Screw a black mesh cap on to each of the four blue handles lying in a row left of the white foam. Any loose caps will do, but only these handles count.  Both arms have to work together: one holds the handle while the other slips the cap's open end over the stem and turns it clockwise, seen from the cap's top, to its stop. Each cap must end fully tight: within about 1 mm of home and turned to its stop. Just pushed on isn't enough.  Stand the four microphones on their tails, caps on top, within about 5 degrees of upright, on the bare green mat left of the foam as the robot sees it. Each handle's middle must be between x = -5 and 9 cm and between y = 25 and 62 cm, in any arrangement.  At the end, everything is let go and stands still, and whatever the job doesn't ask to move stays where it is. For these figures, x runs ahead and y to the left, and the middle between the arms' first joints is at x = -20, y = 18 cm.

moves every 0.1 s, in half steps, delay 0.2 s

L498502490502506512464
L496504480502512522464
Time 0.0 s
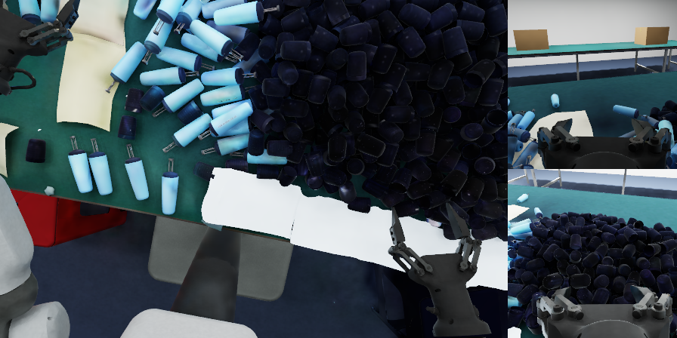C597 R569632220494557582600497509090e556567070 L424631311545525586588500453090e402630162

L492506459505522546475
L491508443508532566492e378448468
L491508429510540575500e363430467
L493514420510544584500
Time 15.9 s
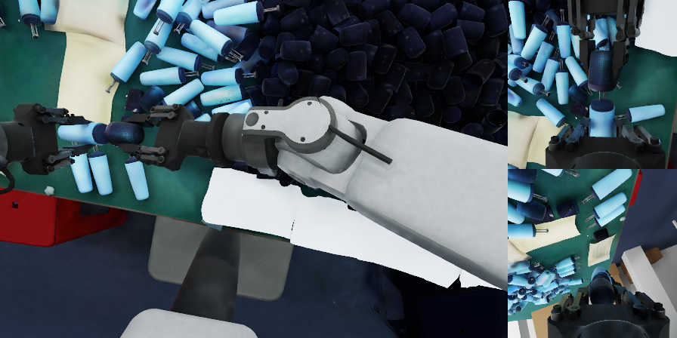C597 R445625249409541504481467408036e579533219 L434632250521598507502507400034e370492216

R480508500
R489504498458518504490
R494500499418538505490 L506498501
R498498498407544505490 L510496500
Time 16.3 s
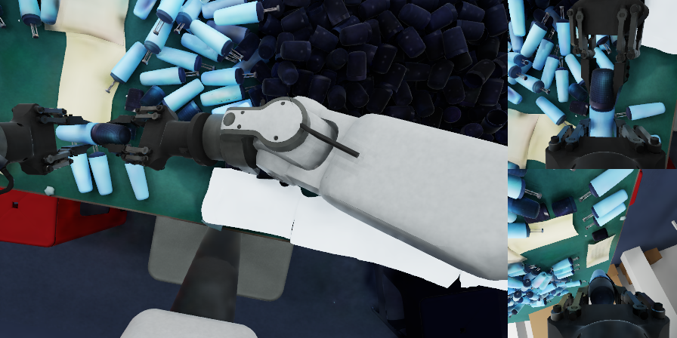C597 R440628249409541504479461411036e575536222 L432633250519598507502507400034e370492216

R498496498405542506490 L512496500
R498496498405542506490 L512496500
R498496498407544505490 L510494500
R498496498407542505490 L508496499
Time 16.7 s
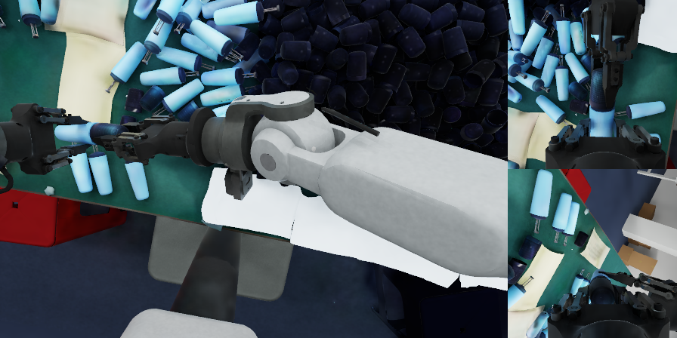C597 R439628249409541504461418458036e578542220 L432633250519598507503507400034e370492216

R500496498405542506490 L506498499
R500496500407542505490 L504498499
R500496500407542505490 L504498499
R498498500407542503490 L504498499
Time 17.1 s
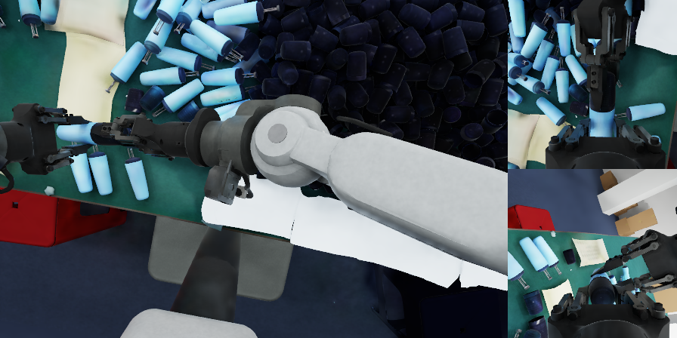C597 R439627248409541505465417544036e581546218 L433633250520598507502507400034e370492216

R498498500407542503490
R500498500407542505490 L504498499
R500498500407542505490 L504498499
R500498500405544504490 L504498499
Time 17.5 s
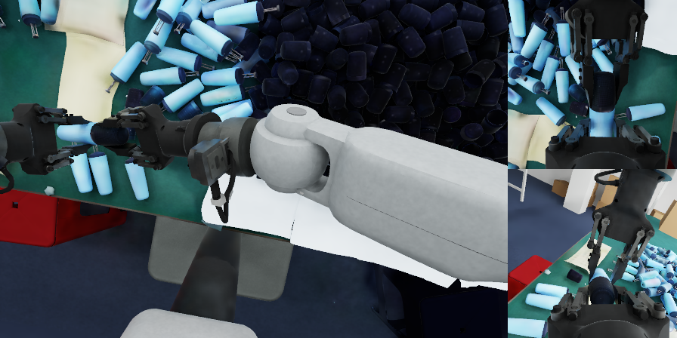C597 R439627248409542504491470595036e583548217 L433633250520598507502507400034e370492216

R500500500500500500490
R500500500500500500490
R500502500473512499490
R502500498490504500490
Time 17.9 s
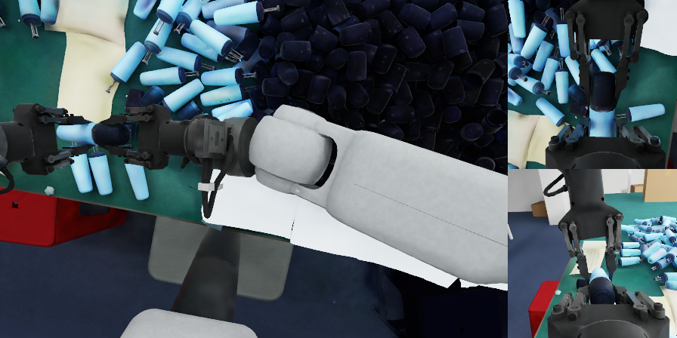C597 R439627249409542504508506599035e584552215 L433632250520598507502507400034e370492216

R504498497
hold
hold
hold
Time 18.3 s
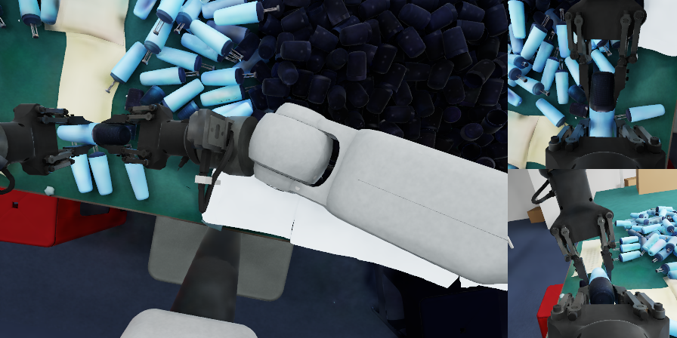C597 R439627248410543504511514598035e585552215 L434632250520598507502507400034e370492216

hold
R500500500490506500490
R500500500478510500490
R500500500500500500490
R500500500500500500490
R500500500494504499490
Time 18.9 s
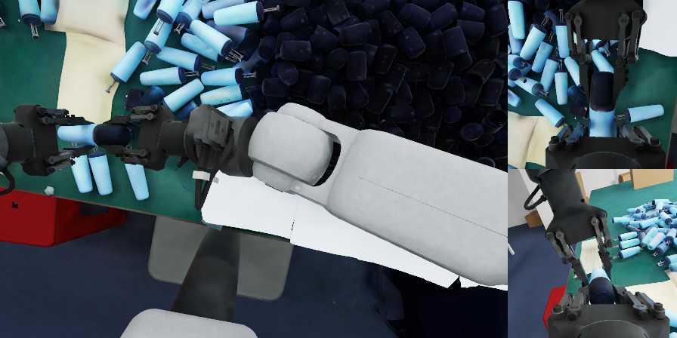C597 R439627248410543504514521597035e585552215 L434632249521598507502507400034e370492216

hold
hold
hold
hold
